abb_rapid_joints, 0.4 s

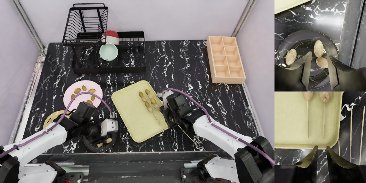R joints 29 70 34 -18 2 1, 242 -173 69, 53 26 -81, 47 -88 2, 17. L joints -35 71 33 -25 29 42, 171 115 62, 6 -63 -77, -99 -10 0, 30. Camera -151 -25 956, 53 -1 -85, -4 -100 -1
T_ROB_R: MoveAbsJ [28.9,69.8,33.6,-17.9,1.8,0.6], vmax, fine, tool0;
T_ROB_R: g_MoveTo 17.1;
T_ROB_L: MoveAbsJ [-34.6,70.6,32.8,-24.6,29.4,42.3], vmax, fine, tool0;
T_ROB_L: g_MoveTo 30.3;

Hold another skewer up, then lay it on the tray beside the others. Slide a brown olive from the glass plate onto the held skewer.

T_ROB_R: MoveAbsJ [2.8,69.1,38.0,-44.0,-7.0,-28.4], vmax, fine, tool0;
T_ROB_R: g_MoveTo 17.3;
T_ROB_L: g_MoveTo 30.4;
